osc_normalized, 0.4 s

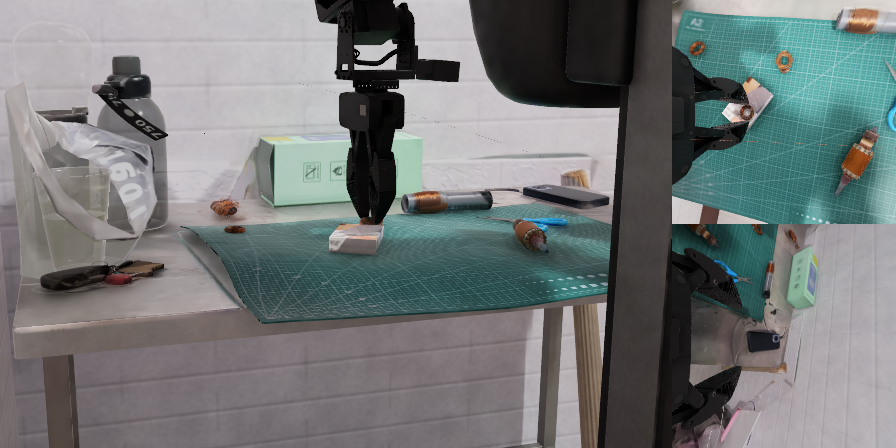R 369 -343 179, 78 20 -59, 24 -97 0, 92. L 290 149 49, -1 0 -100, -98 -22 1, 28. Camera -821 527 292, 94 -28 -22, -28 -96 0

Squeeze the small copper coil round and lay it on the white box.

[0.000, 0.000, 0.000, 0.000, 0.000, 0.000, -1.00, 0.008, 0.001, -0.025, 0.000, 0.000, 0.000, 0.48]
